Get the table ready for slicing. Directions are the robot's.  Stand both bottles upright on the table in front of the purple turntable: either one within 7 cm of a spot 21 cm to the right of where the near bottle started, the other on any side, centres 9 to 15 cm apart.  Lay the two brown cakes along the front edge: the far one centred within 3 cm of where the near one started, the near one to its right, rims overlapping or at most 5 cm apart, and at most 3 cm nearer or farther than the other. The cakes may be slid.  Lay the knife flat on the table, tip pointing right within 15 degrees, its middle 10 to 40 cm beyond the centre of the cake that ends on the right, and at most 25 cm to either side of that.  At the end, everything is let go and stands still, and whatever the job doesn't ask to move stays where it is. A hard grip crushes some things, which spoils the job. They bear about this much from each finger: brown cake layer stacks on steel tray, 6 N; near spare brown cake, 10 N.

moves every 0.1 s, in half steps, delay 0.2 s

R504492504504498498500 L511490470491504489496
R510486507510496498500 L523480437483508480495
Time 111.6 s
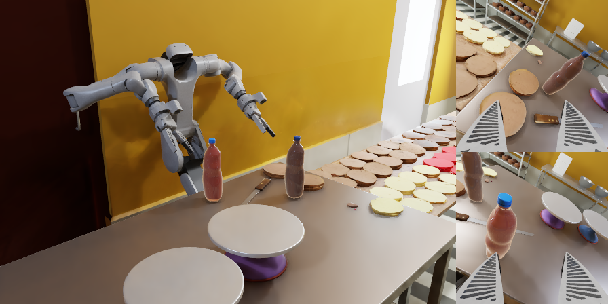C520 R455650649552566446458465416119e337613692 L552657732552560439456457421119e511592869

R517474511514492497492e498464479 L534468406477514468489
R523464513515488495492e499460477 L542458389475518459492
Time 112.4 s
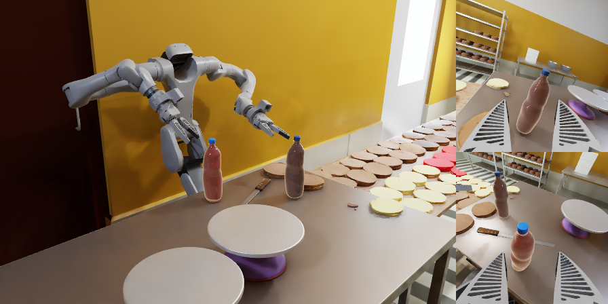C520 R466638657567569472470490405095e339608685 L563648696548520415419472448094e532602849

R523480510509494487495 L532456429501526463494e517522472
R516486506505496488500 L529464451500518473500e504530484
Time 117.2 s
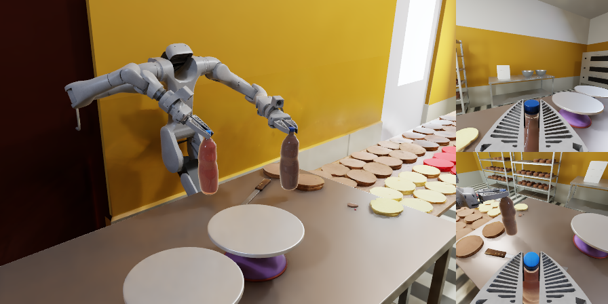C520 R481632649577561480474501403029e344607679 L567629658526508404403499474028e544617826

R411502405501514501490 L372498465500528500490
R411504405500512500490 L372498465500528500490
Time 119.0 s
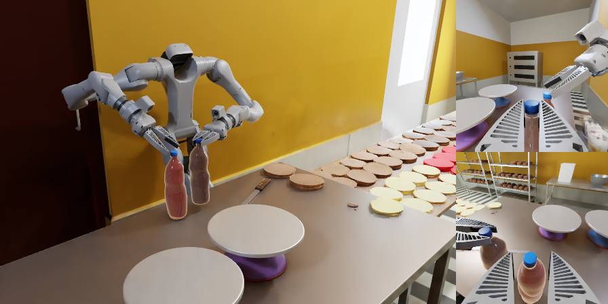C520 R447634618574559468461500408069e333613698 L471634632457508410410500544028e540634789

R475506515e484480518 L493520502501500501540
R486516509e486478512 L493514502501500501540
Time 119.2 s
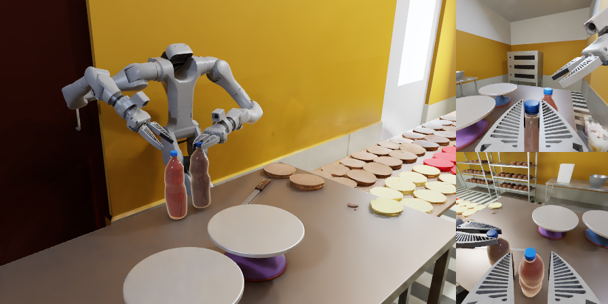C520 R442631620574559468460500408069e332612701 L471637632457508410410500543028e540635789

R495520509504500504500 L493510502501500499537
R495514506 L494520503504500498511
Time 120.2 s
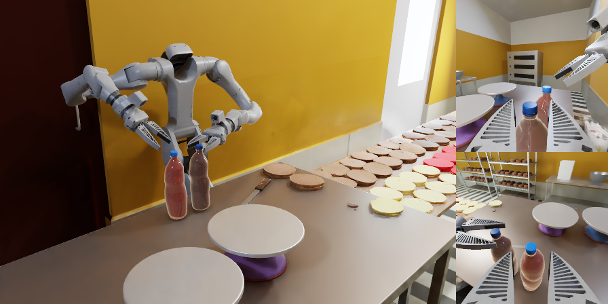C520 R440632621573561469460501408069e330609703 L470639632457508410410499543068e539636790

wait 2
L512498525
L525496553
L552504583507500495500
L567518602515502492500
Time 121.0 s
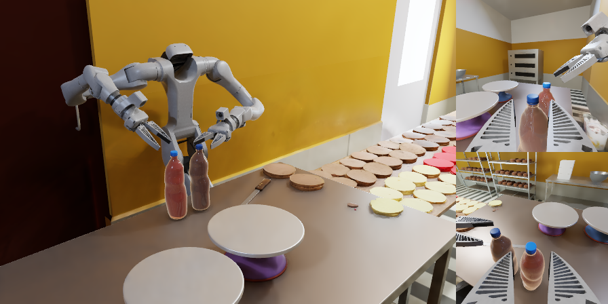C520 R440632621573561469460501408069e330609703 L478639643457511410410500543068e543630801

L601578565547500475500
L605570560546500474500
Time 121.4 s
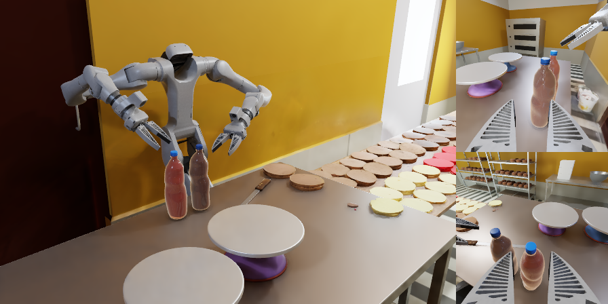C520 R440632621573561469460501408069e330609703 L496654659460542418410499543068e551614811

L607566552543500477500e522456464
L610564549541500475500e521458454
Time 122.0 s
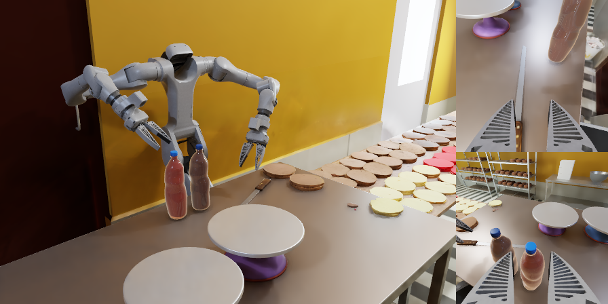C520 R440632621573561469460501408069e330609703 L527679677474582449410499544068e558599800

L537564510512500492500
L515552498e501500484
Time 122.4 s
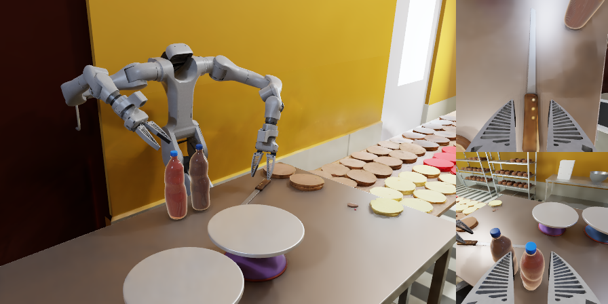C520 R440632621573561469460501408069e330609703 L539694682481591462410500544068e559597793

L501490493
L498492496
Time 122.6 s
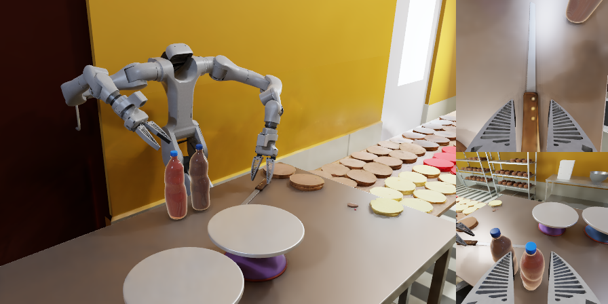C520 R440632621573561469460501408069e330609703 L539697682482591462410500544068e559597792

L498492496
L498492496
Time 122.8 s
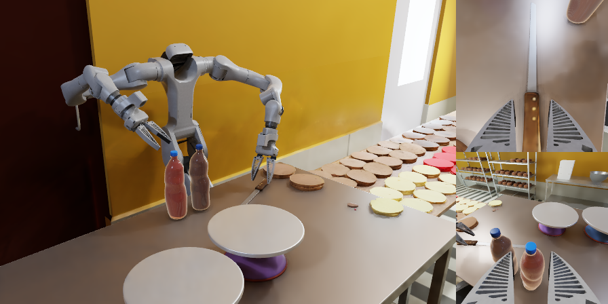C520 R440632621573561469460501408069e330609703 L539697682482591462410500544068e559597792

L498494496
L499496499
hold
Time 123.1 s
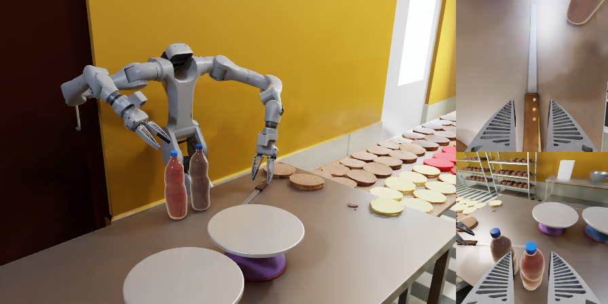C520 R440632621573561469460501408069e330609703 L539697682482590462410500544068e559596792

hold
hold
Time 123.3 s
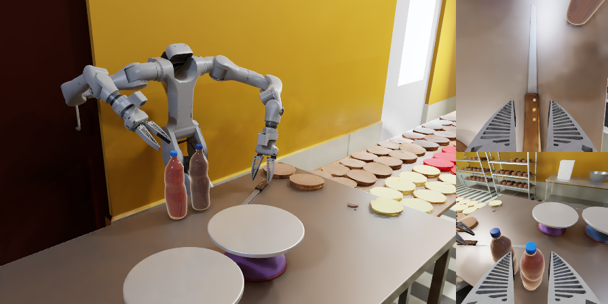C520 R440632621573561469460501408069e330609703 L539696682481590462410500544068e559596792

hold
L500520497500498500494
L500538494500498500494
L497542497501498501495
L499538501
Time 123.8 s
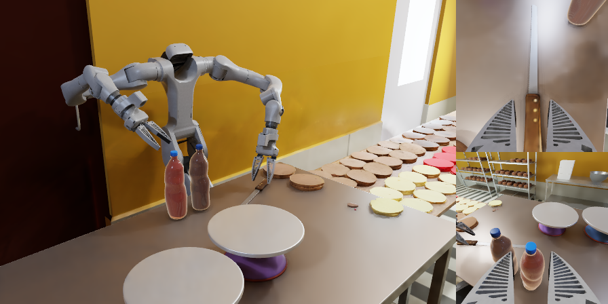C520 R440632621573561469460501408069e330609703 L539698681482590461410500543064e559597792

L501524501501500499460
L503516503501500499460
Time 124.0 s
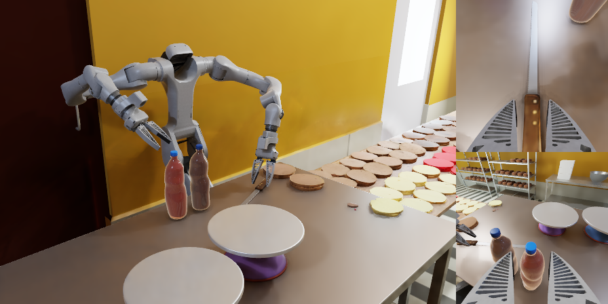C520 R440632621573561469460501408069e330609703 L539701681481590461410500543062e559599791

L504510501501500499460
L503508503501500499468
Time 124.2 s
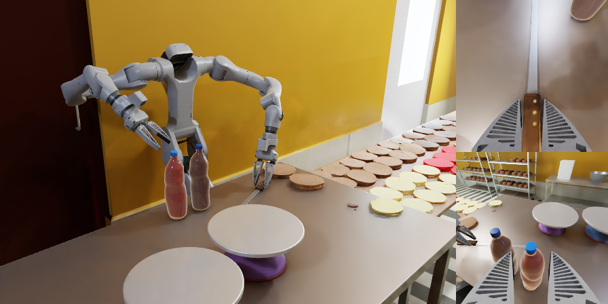C520 R440632621573561469460501408069e330609703 L538702681481590461410499543038e559599791

L502508504501500499468
L503510506501500499468
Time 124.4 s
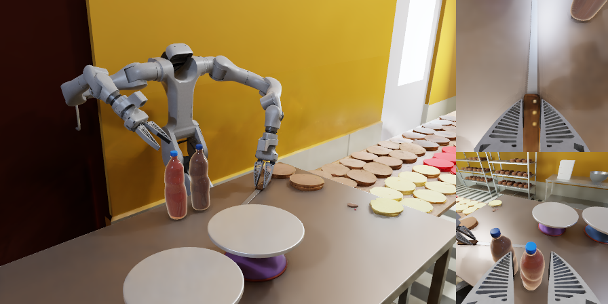C520 R440632621573561469460501408069e330609703 L539702680481590461410499543033e559599791

L503496506
L502484504
L503470503e506472500
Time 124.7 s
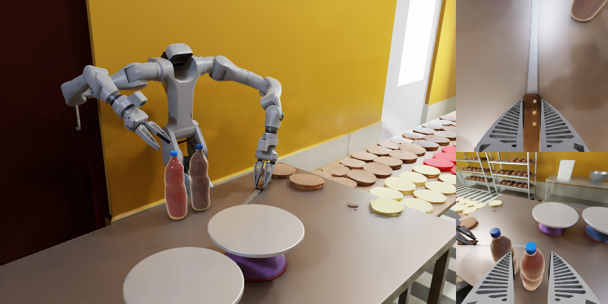C520 R440632621573561469460501408069e330609703 L539702680481590461410500543033e559599791

L500460500e507468501
L507470495
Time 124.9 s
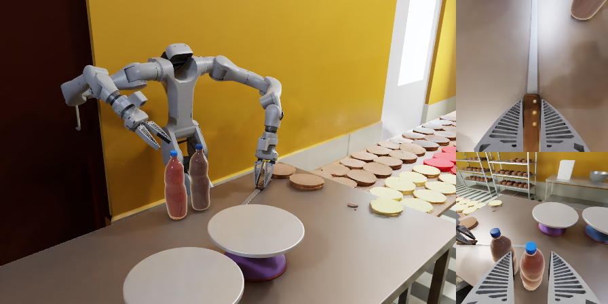C520 R440632621573561469460501408069e330609703 L538701681481591462410499543033e559598791

L506486497
L501496499
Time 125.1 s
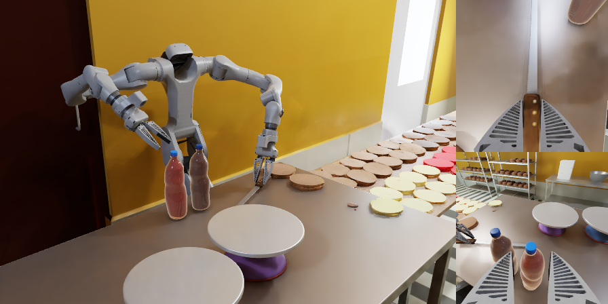C520 R440632621573561469460501408069e330609703 L538698681481590462410499543033e560596791

hold
hold
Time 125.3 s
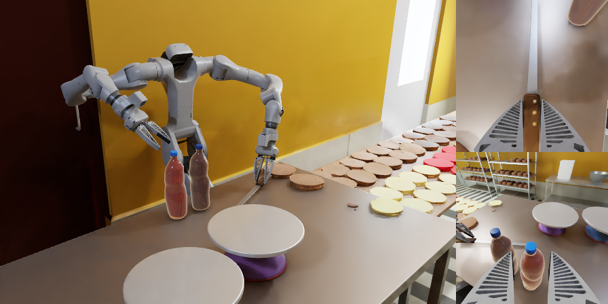C520 R440632621573561469460501408069e330609703 L539697681482590462410500543033e560595791

L506498487500512500490
L516498471500522500490
L527494452499530499490
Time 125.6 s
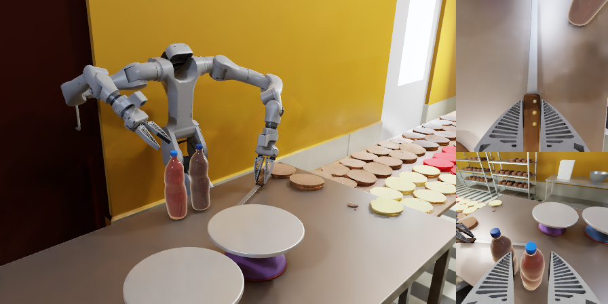C520 R440632621573561469460501408069e330609703 L539697681481591462410499544033e560595790

L530490441496534499490
L527492444496534499490
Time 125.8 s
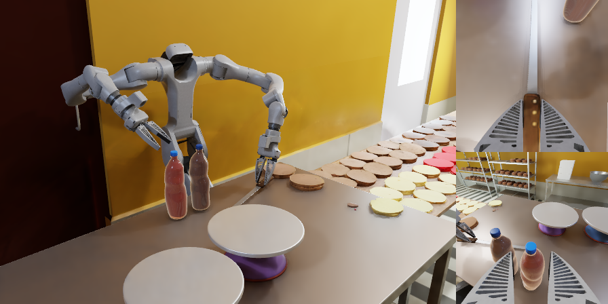C520 R440632621573561469460501408069e330609703 L540698678477591465415498552033e560593786

L525496449497530497490
L515512462499522499490
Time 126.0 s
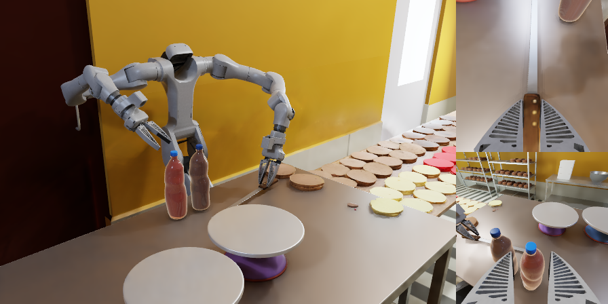C520 R440632621573561469460501408069e330609703 L543698673473590467421499562033e559591780

L509524476499514499490
L504530490501508499490
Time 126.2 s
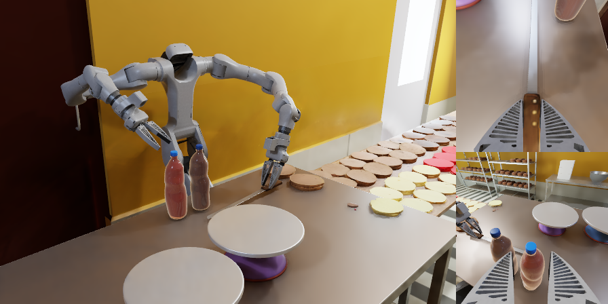C520 R440632621573561469460501408069e330609703 L545698669470590469428500569033e558590774

L499530499
L497522503500502500533
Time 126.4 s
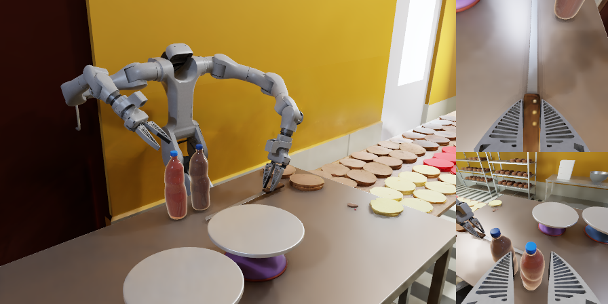C520 R440632621573561469460501408069e330609703 L546700666469590470430500572033e557591770

L499514504500500500533
L502510504501500499530
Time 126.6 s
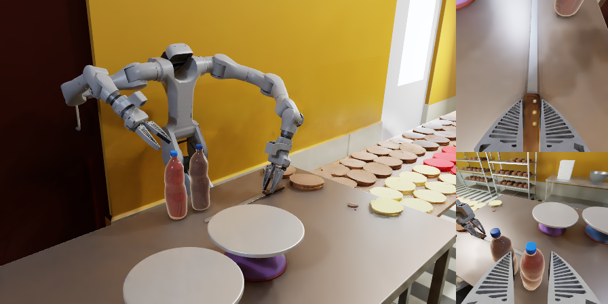C520 R440632621573561469460501408069e330609703 L546702666469590470431500572034e557591769

L500506503501500499507
L501506501
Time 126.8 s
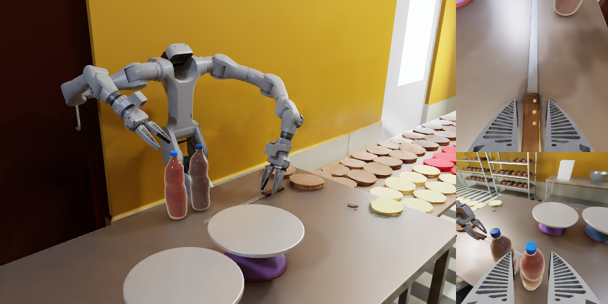C520 R440632621573561469460501408069e330609703 L546702666469590470431500572061e557592769

L501506501
L501506501
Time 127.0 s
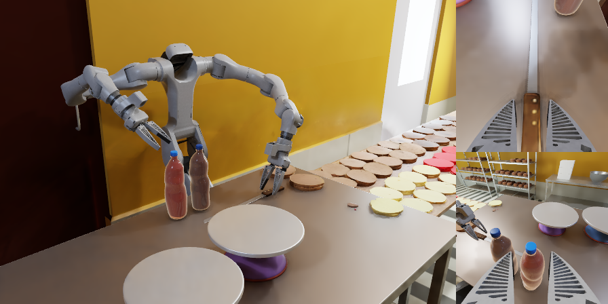C520 R440632621573561469460501408069e330609703 L546703666469590470431500572064e557592769

L500504503
hold
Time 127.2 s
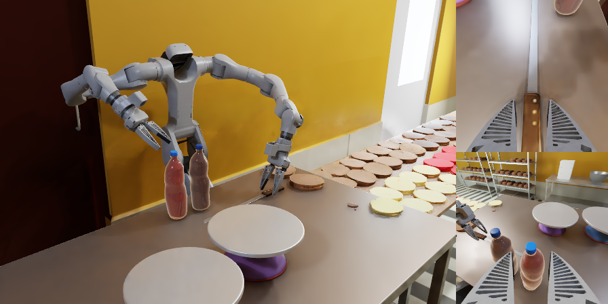C520 R440632621573561469460501408069e330609703 L546703666469590470431500572064e556592769

hold
hold
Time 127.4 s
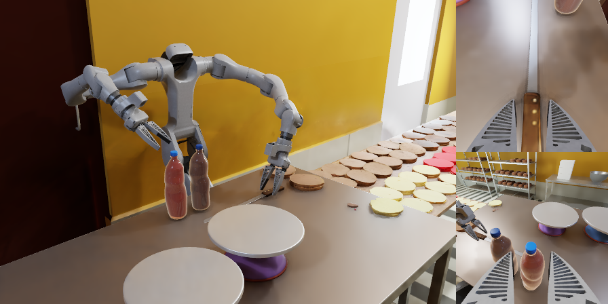C520 R440632621573561469460501408069e330609703 L546703666469590470431500572064e557592769

L507476507
L513450512
L530428533503502497500
L539418549504504496500
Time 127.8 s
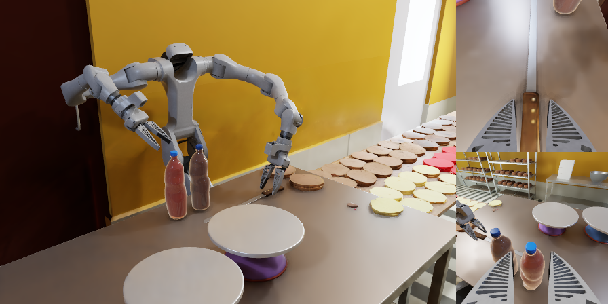C520 R440632621573561469460501408069e330609703 L546701668469591471431500573064e557591770

L555442577508506488509
L563470600511508483509
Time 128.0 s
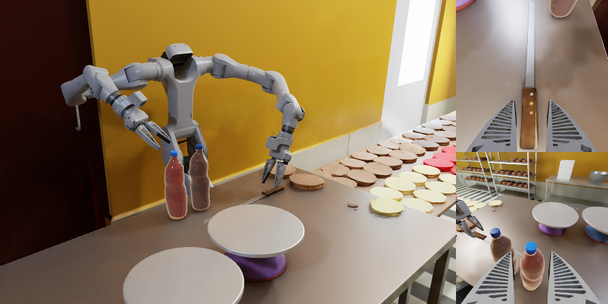C520 R440632621573561469460501408069e330609703 L548694672470591473432499573064e558587774

L563486612512510481512
L563490615515512481509e506454559
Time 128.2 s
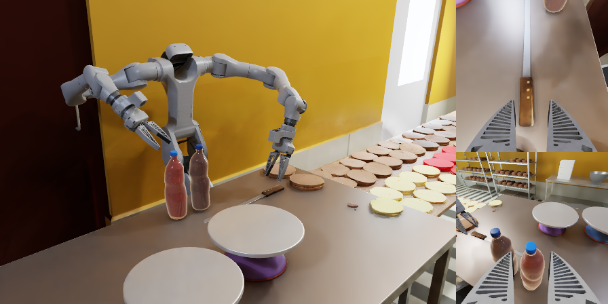C520 R440632621573561469460501408069e330609703 L554690680473594477434500575070e560583779

L563490615513512482511e503454559
L567480607511510483507
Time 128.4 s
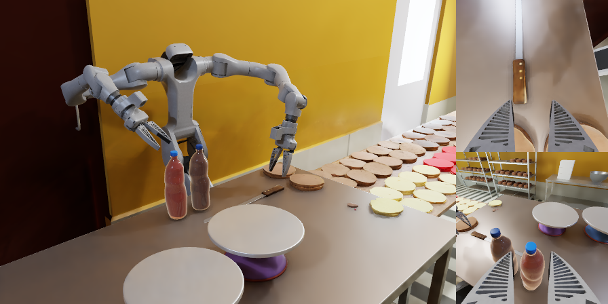C520 R440632621573561469460501408069e330609703 L559691692479596483437500578077e561579785

L566484609508508485508
L560490612507508490505
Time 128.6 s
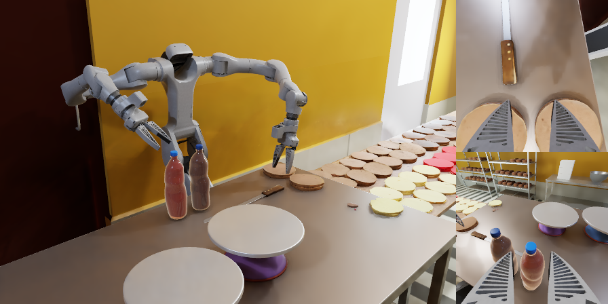C520 R440632621573561469460501408069e330609703 L566690704485598489441500581083e561576791

L559492616504504493500
L559494616
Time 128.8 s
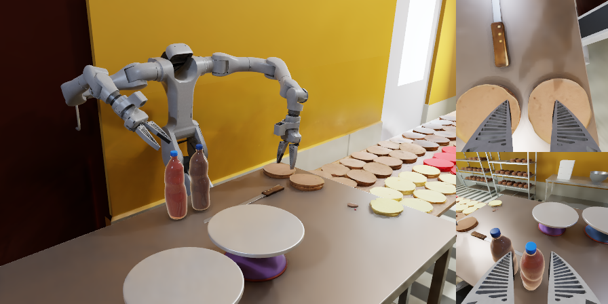C520 R440632621573561469460501408069e330609703 L572690715489599492444500583087e561574799

L556502611
L552510604
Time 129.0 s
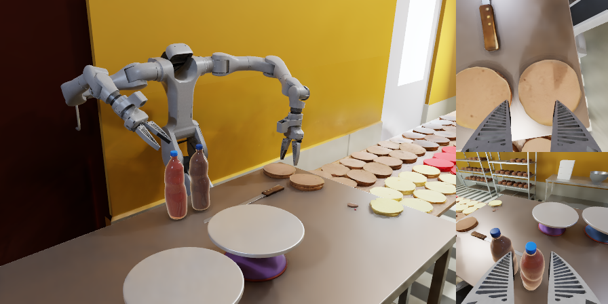C520 R440632621573561469460501408069e330609703 L578689726491599493445501583088e559573807

L534522569
L519532539
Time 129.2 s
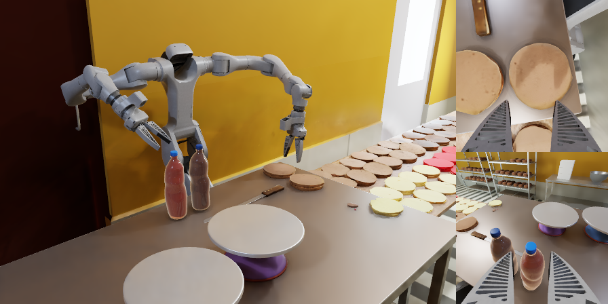C520 R440632621573561469460501408069e330609703 L583690736491599493445501583088e557573814

L506522514e501496496
L502508507e503494494
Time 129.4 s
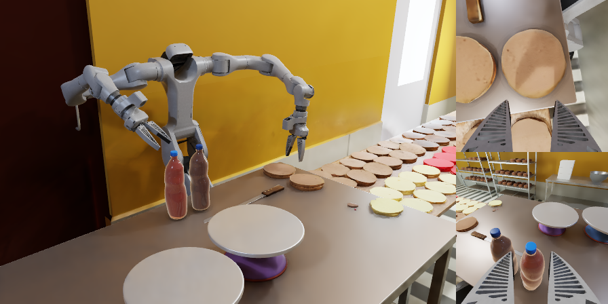C520 R440632621573561469460501408069e330609703 L586692742491599493445501583088e556573818

L509484487
L504488487
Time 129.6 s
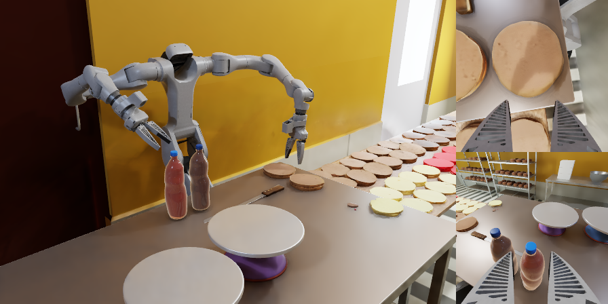C520 R440632621573561469460501408069e330609703 L586696745491599495444499583088e556573818

L500494492
L500494492
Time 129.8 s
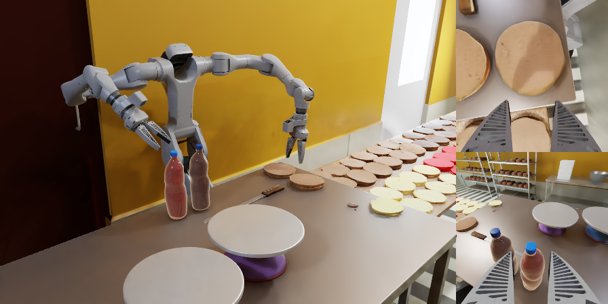C520 R440632621573561469460501408069e330609703 L586695745492599494444500583088e556573818

L500494494
L500496497
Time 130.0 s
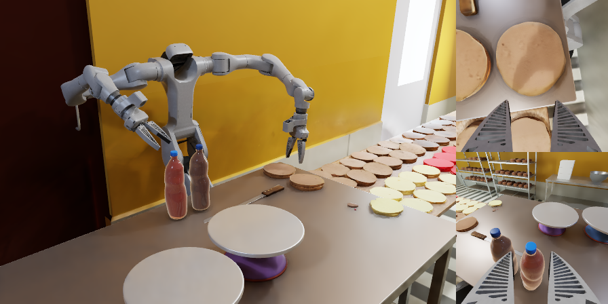C520 R440632621573561469460501408069e330609703 L586695744491599494444500583088e556573818

hold
hold
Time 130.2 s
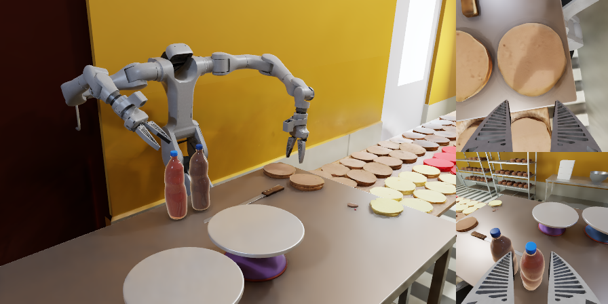C520 R440632621573561469460501408069e330609703 L586694744491599494444501583088e556573818

hold
L500518500
L500538500
L492548500
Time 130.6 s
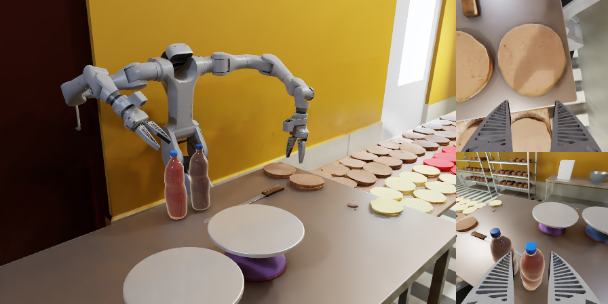C520 R440632621573561469460501408069e330609703 L587695743492599493444501583088e556573817

L486548501
L477532493
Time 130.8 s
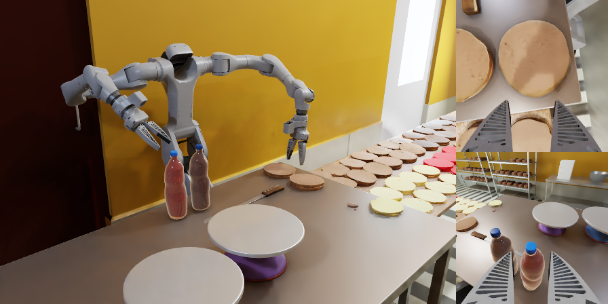C520 R440632621573561469460501408069e330609703 L587698743492599493444502583088e557574816

L470520489
L461510481
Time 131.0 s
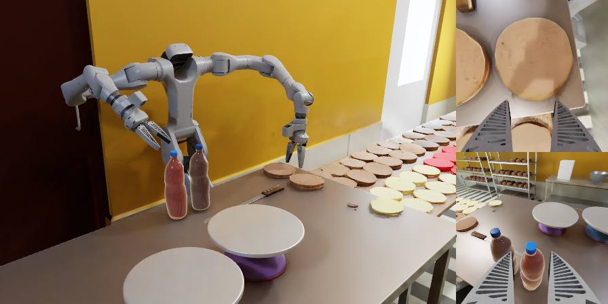C520 R440632621573561469460501408069e330609703 L586701742492599493444502583088e557575815

L457506479
L446504467e507492474
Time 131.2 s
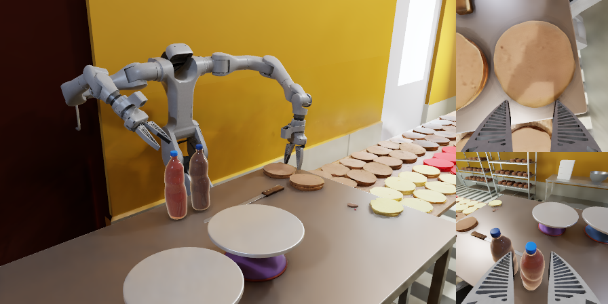C520 R440632621573561469460501408069e330609703 L583702740492599493444501583088e558575814

L437506456e510492463
L435496441
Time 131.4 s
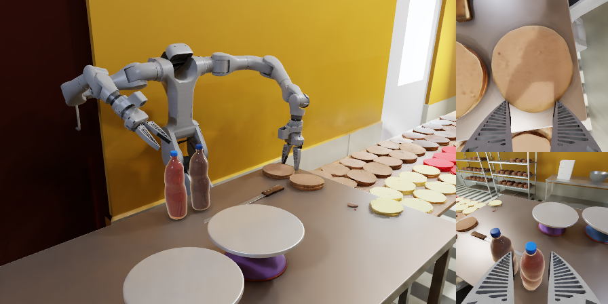C520 R440632621573561469460501408069e330609703 L579703738492599493444501583089e558575813

L435496441
L431500445
